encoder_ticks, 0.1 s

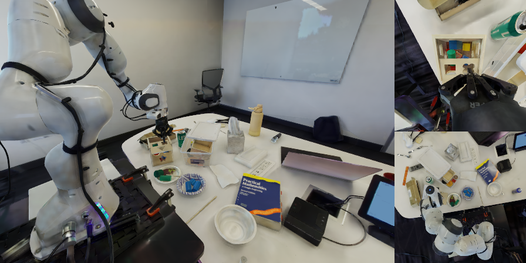R joints 70 38 -33 -126 43 151 116, 448 289 151, 0 0 -100, 92 -39 0, 0. Camera 0 -485 631, 62 65 -44, 72 -70 -2
2843,2483,1675,619,2535,3767,3366,0

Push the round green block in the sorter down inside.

2822,2511,1701,636,2549,3783,3360,0
